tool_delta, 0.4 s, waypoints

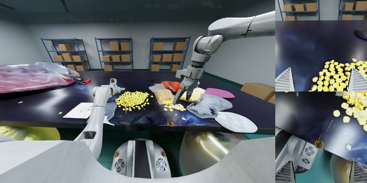R 298 316 435, -3 100 8, 92 0 40, 119. L -212 378 763, 0 40 92, 100 1 -1, 119. Base. Camera 566, 0 48 88, 100 1 0

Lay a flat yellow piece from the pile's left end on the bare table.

R500500500500500500500 L500500500500500500500 B519504500
